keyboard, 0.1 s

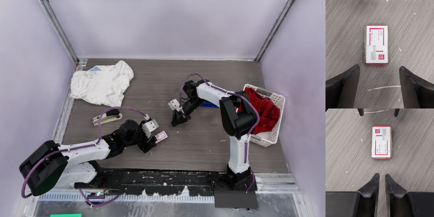R 44 874 424, -74 51 -45, -51 1 86, 11. L -60 894 354, 72 57 40, 50 -2 -87, 59. Camera 948, -1 86 50, 100 1 0

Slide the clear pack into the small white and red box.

R> w1 x1
